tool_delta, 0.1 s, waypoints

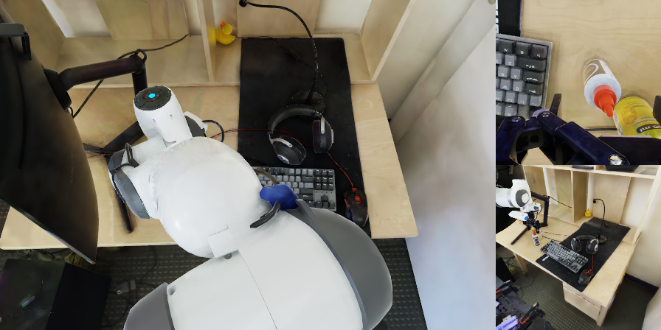R -169 806 362, 1 100 -2, -100 1 -9, 89. Camera 936, 0 89 45, 100 0 0

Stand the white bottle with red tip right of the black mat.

R498500526499497500500
